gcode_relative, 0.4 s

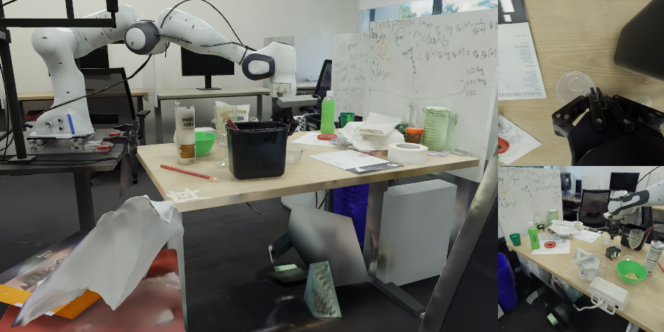R 761 -238 71, 0 0 -100, -96 -30 0, 8. Camera 451 -1581 382, 14 95 -27, 99 -14 0

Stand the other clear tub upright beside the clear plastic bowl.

G91 G1 X-0.2 Y0.1 Z-0.7 A0.0 B0.0 C0.0 S15.0
